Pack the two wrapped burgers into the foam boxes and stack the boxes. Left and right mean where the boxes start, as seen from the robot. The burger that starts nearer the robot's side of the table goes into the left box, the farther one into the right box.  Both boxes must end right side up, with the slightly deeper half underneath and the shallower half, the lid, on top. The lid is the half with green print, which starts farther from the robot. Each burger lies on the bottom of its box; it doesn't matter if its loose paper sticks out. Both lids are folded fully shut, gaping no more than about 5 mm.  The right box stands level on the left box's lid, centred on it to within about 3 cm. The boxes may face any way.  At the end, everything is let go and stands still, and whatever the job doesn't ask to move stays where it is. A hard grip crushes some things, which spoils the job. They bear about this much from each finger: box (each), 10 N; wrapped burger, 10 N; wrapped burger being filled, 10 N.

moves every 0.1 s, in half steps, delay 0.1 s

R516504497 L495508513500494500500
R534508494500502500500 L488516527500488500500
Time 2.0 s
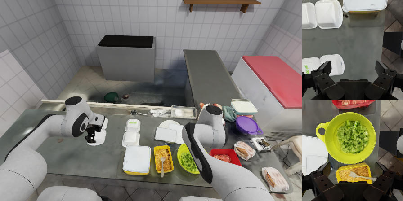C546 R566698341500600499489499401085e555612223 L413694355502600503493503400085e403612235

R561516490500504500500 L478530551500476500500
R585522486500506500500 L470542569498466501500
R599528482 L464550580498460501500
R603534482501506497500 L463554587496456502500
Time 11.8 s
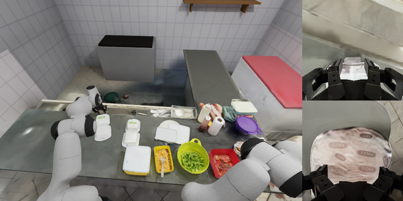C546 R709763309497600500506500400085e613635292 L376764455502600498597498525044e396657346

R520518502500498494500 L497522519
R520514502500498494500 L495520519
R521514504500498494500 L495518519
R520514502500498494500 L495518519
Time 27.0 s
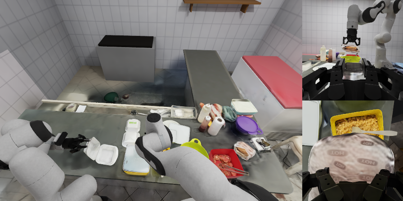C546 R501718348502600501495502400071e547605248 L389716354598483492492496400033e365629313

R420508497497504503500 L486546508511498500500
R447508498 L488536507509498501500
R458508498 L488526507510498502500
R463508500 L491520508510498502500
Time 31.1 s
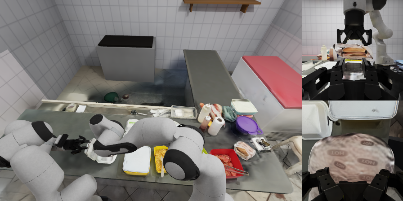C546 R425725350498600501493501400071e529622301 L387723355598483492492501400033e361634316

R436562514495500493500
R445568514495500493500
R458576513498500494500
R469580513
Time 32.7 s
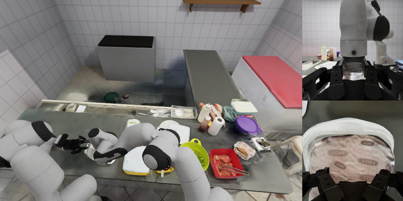C546 R412764352501600499492500400071e511646314 L387723354598483492492501400033e361634315

R493504505500500500513
R495504504500500500513
R496502502498500501510
hold
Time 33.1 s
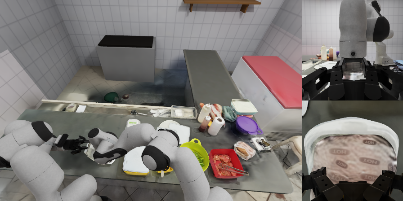C546 R412764353501600500492500400084e510647313 L387723354598483492492500400033e361634315

R498496496
R500496496
R501496497
R501496497
R501496497
R503498497
R503498497
R504478498
R504456498
R506428498 L500500500502500499513
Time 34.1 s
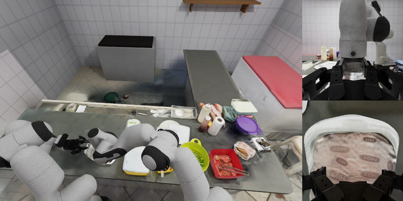C546 R411764352500600500492500400084e510647313 L387723354598483492492500400033e361634315

R513404501 L500500500500500500513
R522408501 L500500500499500498510
R530404500501500493500
R536412498501500493500
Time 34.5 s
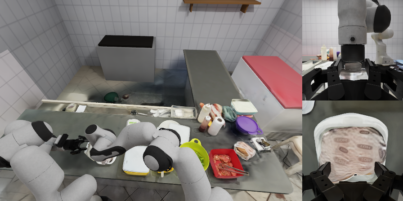C546 R408753353497600499492499400084e512643312 L387723354598483492492501400046e361634315

R539420494500500494500
R538442493500500494500
R543452493499500492500
R543460493499500492500
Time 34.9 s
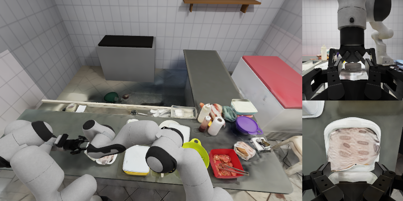C546 R409742353497600500492500400084e515638309 L387723354598483492492501400046e361634315

R542464491499500492500
R540464492500500494500
R540468492500500494500
R540470492500500494500
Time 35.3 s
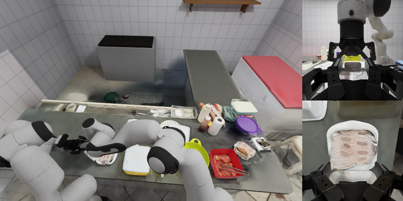C546 R410738353497600500492500400084e516635308 L388723354598482492492501400046e361634316

R540472492499500492500
R540472492499500492500 L499496503
R538474493499500492500
R535480492500500494500
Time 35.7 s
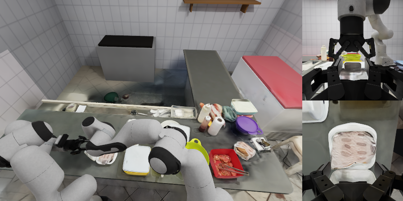C546 R411735353497600500492500400084e517634307 L388723354598482492492501400046e361634316

R534484492500500494500
R534490492500500494500
R532492493500500494500
R532494493500500494500
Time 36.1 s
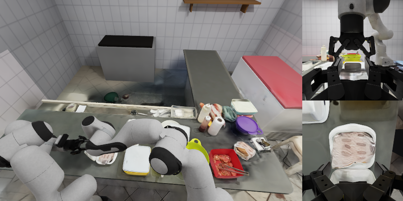C546 R411734353498600500492500400084e518633307 L388723354598482492492500400046e361634316

R532492493500500494500
R528492495500500494500
R520492496
R510494498
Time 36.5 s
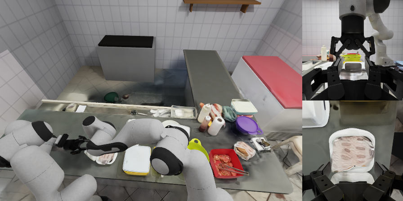C546 R414733352500600500492500400084e519631306 L388723355598482492492500400046e361634316

hold
hold
R496504500
R496504502
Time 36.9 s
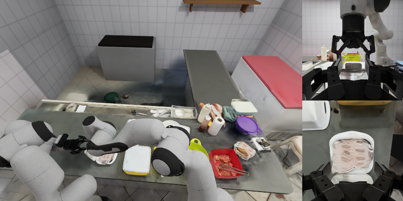C546 R416732352501600500492500400084e519630305 L387723355598482492492500400046e361634316

R496504502
R494504502
R494502502
R494502502
R494502502
R494502502
R494502502
R494502502
R494502502
R494502502
R496500502
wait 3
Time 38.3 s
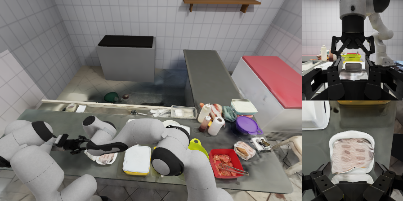C546 R415733352501600499492500400084e520630306 L387723355598482492492500400046e361634316

hold
R523488497 L483504501
R546476496 L466506501
R574464495 L451510503502500510500
R600454495 L442512503502500521500
R612448494 L441512499502500530500
R621452492 L444516496502502536500
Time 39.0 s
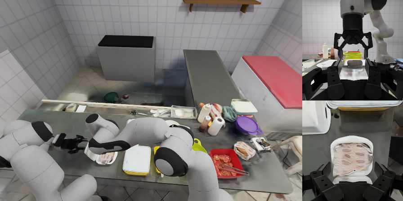C546 R421729353500600498492498400084e523627304 L382723356599486493493501400046e360634315

R622458492 L448518496502502540500
R621464492 L455520495503502542500
R623472494507500501500 L465528495503502544500
R624478495507500501500 L475536493503502544500
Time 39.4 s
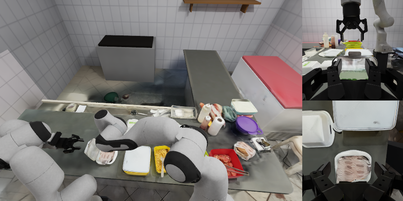C546 R435723353501600497492497400084e532618297 L374726356600502493493500400046e362632313

R623482498507500501500 L483542492503502542500
R624486500506500500500 L498544490503502542500
R625490504506500500500 L507548486501502543500
R622494505506500500500 L513546484501502543500
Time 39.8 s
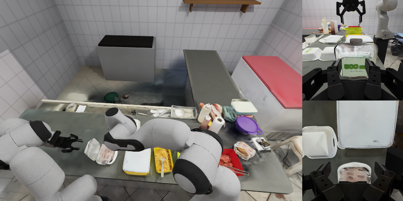C546 R449719354500600496493496400084e538612289 L371731358598521493493501400046e365628312

R622498507509502501500 L525536481503502542500
R623500509509502501500 L535526479503502544500
R623502509509502501500 L542518476503500544500
R625502508508502499500 L547502473503500544500
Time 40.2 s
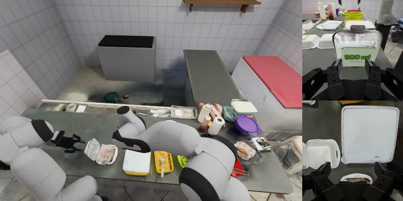C546 R464719356500600496493496400084e542608281 L373737358592538493492500400046e371623310

R626502505508502499500 L551490472503500544500
R623502504508502499500 L551482472503500544500
R622502501509502501500 L551478472504500546500
R623502498509502501500 L551478472502500547500
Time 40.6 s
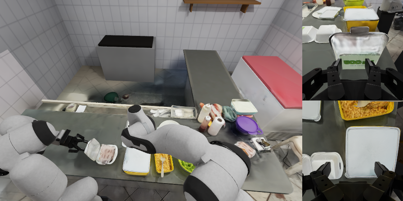C546 R478719358500600496493496400084e545606274 L380737358584554494492500400046e381614302

R622502496507502501500 L551478472504502546500
R623502494506502500500 L553482471504502546500
R623502494508502499500 L551486472504500546500
R620502491508502499500 L549488473504500546500
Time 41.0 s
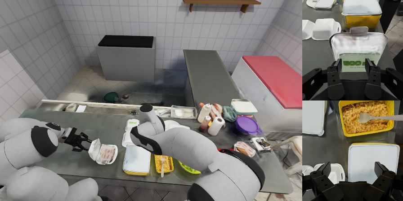C546 R493718359500600496494496400084e548605267 L388734357573568494492500400046e392608291

R621502488508502499500 L549494473504500546500
R620502486507504501500 L547496473505500548500
R619504484507504501500 L546500474505500548500
R619504484507504501500 L544504475507500547500
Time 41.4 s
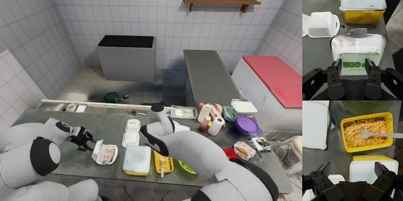C546 R508718359500600496493496400084e549604261 L396733357559581494492499400046e401604279

R619504482508502499500 L541508474507500547500
R616504481508502499500 L537510476507500547500
R615504480508502499500 L534516477507500547500
R615504480508502499500 L533518480507500547500
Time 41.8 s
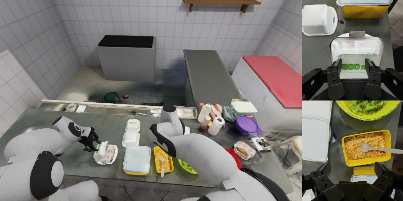C546 R523718358500600496493496400084e551604255 L404734356543590495492498400046e409604270

R615506480508502499500 L531520480506502545500
R616506481507502497500 L527524482507502547500
R618506481507502497500 L524528485509502546500
R618506481507502495500 L522528486509500546500
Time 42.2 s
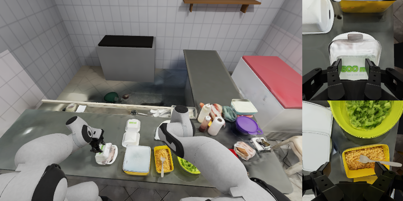C546 R537718357498600497492497400084e553604251 L411737354525597496492497400046e414604264

R620506480507500495500 L518530486508500540500
R620506480507500495500 L512530488508502534500
R617508479506500493500 L508528492508502529500
R617508479506500493500 L502530495507502523500
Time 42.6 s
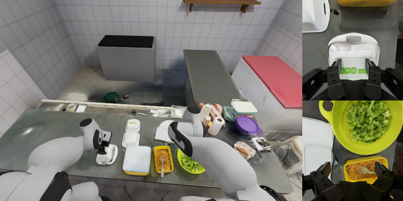C546 R552718356497600497492497400084e554604249 L416741353509600497493498400046e417605263

R616508477506500493500 L500532496506502515500
R614508478504500494500 L499534498505502511500
R614508478504500494500 L497536499503502507500
R614508478504500494500 L499536498503502507500
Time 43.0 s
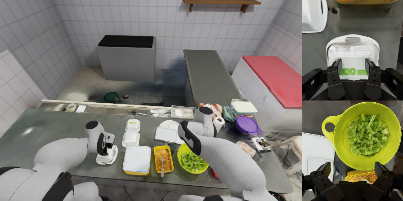C546 R567718355498600498491498400084e555604249 L418744352503600498493498400046e418605265

R611508479504500494500 L500536500503502507500
R611508481504498494500 L496528500503502507500
R610508484504498494500 L492520501504502505500
R611510486502498495500 L487512501504502505500
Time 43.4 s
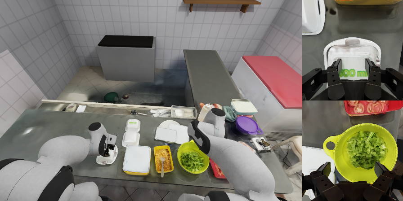C546 R582717353498600499491499400084e556604249 L420748352502600498493498400046e417605269

R613510489501500493500 L487510501504502505500
R613512491501500493500 L487510501504502505500
R612512492500500494500 L487510501504502505500
R612514492 L487498501
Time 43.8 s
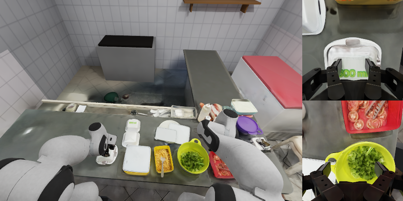C546 R597717352498600500491500400084e558604251 L420748352502600498493499400046e417605270

R614514493 L487486501
R612516494 L487476501
R613518496500498494500 L491460510502498504500
R614522497500498494500 L496448517502494504500e530508448
